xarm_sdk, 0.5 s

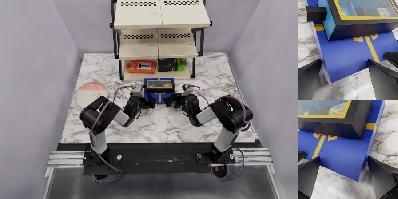R 347 -88 45, 83 47 -29, 34 -85 -41, 83. L 346 51 44, 84 -47 -29, -33 -84 42, 83. Camera -179 54 929, 51 -1 -86, -1 -100 0
right.set_servo_cartesian([347.0, -87.7, 44.8, -125.2, -60.0, -29.1])
right.set_gripper_position(850)
left.set_servo_cartesian([346.3, 50.6, 44.4, 124.0, -59.3, 30.6])
left.set_gripper_position(850)

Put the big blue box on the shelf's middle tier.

right.set_servo_cartesian([334.6, -64.4, 102.5, -120.1, -60.1, -29.7])
left.set_servo_cartesian([334.2, 28.6, 103.6, 119.7, -59.5, 31.0])
left.set_gripper_position(848)
